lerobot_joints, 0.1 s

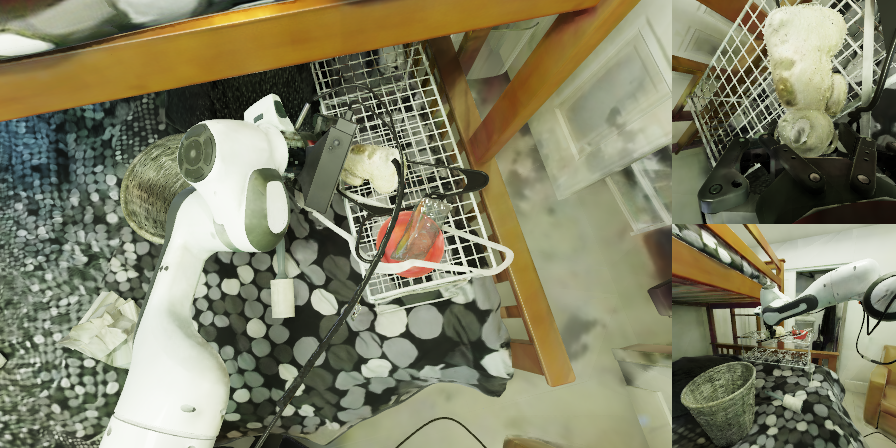R joints 15 43 3 -57 -32 129 -62, 866 175 394, 57 -24 -78, -82 -10 -57, 75. Camera 587 14 1070, 22 13 -97, 51 -86 1
{"j1.pos": 14.6, "j2.pos": 43.4, "j3.pos": 3.1, "j4.pos": -57.2, "j5.pos": -32.3, "j6.pos": 128.8, "j7.pos": -61.5, "grip.pos": 86}

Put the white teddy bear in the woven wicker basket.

{"j1.pos": 14.4, "j2.pos": 45.1, "j3.pos": 3.1, "j4.pos": -54.8, "j5.pos": -31.7, "j6.pos": 128.8, "j7.pos": -61.7, "grip.pos": 85}
